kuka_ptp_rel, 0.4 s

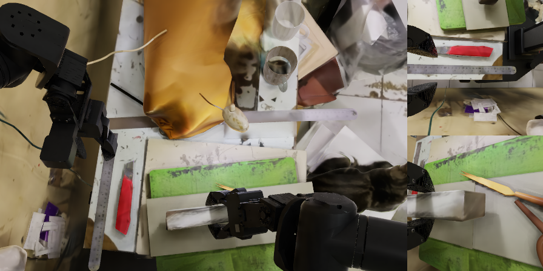R joints -73 -56 107 -129 149 -40 -22, 281 -70 90, -2 47 -88, -98 -18 -7, 39. L joints 86 155 50 -59 0 -62 -55, 389 183 124, -36 1 -93, 3 100 0, 42. Camera 245 -57 1001, 23 1 -97, 6 -100 0

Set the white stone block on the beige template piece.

R: PTP_REL {A1 2.58, A2 5.01, A3 -1.24, A4 -1.78, A5 -3.08, A6 -5.85, A7 5.54}
R: GRIP(0.0)
L: GRIP(42.2)
